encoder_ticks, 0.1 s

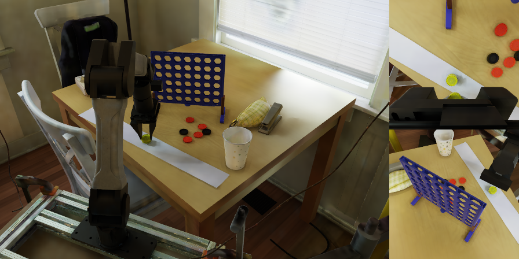R joints 17 118 86 -47 1 0, 370 112 50, 18 5 -98, 29 -96 1, 28. Camera -405 -364 726, 75 30 -59, 37 -93 0
2242,3395,3025,1516,2055,2051,28

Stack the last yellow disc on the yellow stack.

2249,3378,3046,1520,2051,2047,12
